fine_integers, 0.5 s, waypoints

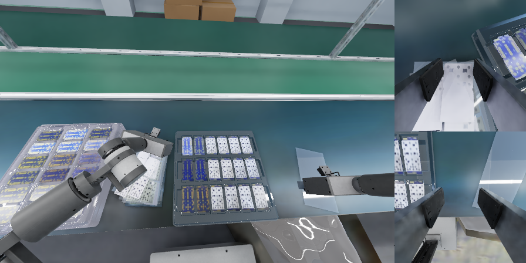R 397 -332 115, 25 -1 -97, -1 -100 0, 48. L 621 189 48, 54 -22 -82, -38 -92 0, 42. Camera 284 90 620, 55 -9 -83, -6 -100 7
39707,-33188,11468,31091,-220,4028,4836,62147,18851,4772,28323,-5606,9047,4241

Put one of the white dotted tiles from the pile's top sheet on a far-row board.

39723,-33181,11473,31093,-235,4037,4855,63059,13226,4460,28570,-2163,8796,3795
